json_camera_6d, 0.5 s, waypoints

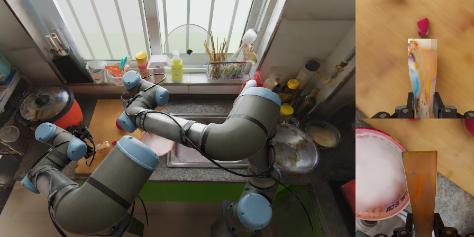R -141 -11 1059, 12 48 87, -56 -69 46, 28. L -444 169 1031, 20 38 90, 64 65 -41, 25. Camera 1187, -2 -56 -83
{"right": {"position": [-0.141, -0.011, 1.059], "rotation": [-0.821, 0.542, -0.180, -0.557, -0.693, 0.456], "gripper": 0.028}, "left": {"position": [-0.444, 0.169, 1.031], "rotation": [0.742, -0.661, 0.109, 0.638, 0.648, -0.415], "gripper": 0.025}}

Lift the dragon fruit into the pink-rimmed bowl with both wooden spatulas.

{"right": {"position": [-0.272, 0.039, 1.081], "rotation": [-0.805, 0.563, -0.185, -0.580, -0.685, 0.440], "gripper": 0.000}, "left": {"position": [-0.444, 0.169, 1.030], "rotation": [0.741, -0.663, 0.109, 0.639, 0.647, -0.416], "gripper": 0.001}}
